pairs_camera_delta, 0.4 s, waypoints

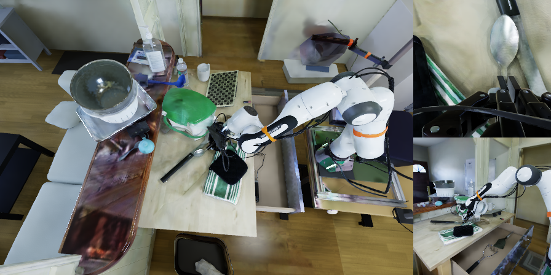R 15 58 1083, -53 52 67, -46 -84 29, 9. Camera 1014, 0 -45 -89

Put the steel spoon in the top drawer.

position x=-10 y=+8 z=-25 rotation rx=+5.8 ry=-10.6 rz=+3.6 grip=-9
